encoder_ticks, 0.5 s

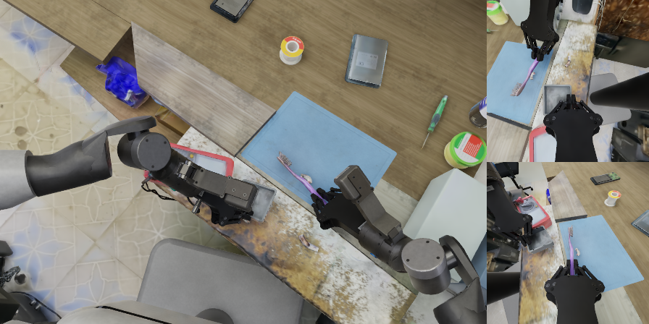R joints -5 71 -25 -122 47 26 17, 342 -151 64, 41 63 -66, 81 -58 -4, 9. L joints -48 46 76 -111 -29 28 -44, 274 -28 58, -13 -70 -70, -98 18 1, 4. Camera 154 -49 960, 24 6 -97, 24 -97 0
1985,2859,1760,665,2586,2345,2240,9,1506,2573,2913,788,1722,2367,1543,4

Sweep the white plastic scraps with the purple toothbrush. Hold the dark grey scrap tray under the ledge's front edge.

1888,2909,1747,590,2553,2283,2176,0,1516,2706,2992,689,1822,2199,1435,0
